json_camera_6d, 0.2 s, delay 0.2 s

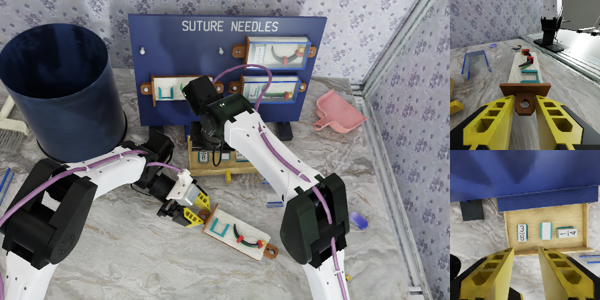R -38 -14 875, -13 20 97, 99 4 13, 34. L -53 150 824, 81 57 13, -44 74 -51, 28. Camera 841, 11 -51 -85
{"right": {"position": [-0.038, -0.014, 0.875], "rotation": [0.015, -0.980, 0.199, 0.991, 0.042, 0.128], "gripper": 0.034}, "left": {"position": [-0.053, 0.150, 0.824], "rotation": [0.389, -0.352, -0.852, -0.438, 0.742, -0.507], "gripper": 0.028}}

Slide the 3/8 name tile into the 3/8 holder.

{"right": {"position": [-0.047, -0.018, 0.893], "rotation": [0.010, -0.989, 0.150, 0.994, 0.026, 0.109], "gripper": 0.034}, "left": {"position": [-0.053, 0.150, 0.823], "rotation": [0.388, -0.353, -0.852, -0.438, 0.742, -0.507], "gripper": 0.014}}
